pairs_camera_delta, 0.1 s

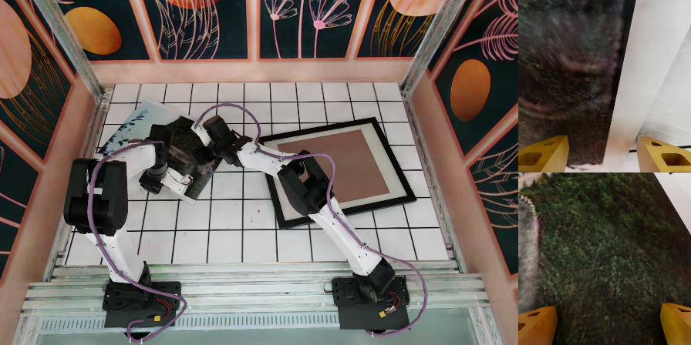R -189 -88 1127, -58 -10 81, 65 -66 38, 67. L -321 25 1061, -24 32 92, -38 84 -39, 42. Camera 948, 0 -50 -87

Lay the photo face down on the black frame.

R: position x=+6 y=+23 z=+18 rotation rx=-3.1 ry=+2.4 rz=-2.1 grip=+1 | L: position x=+14 y=-20 z=+5 rotation rx=+3.5 ry=+3.0 rz=-1.7 grip=-1
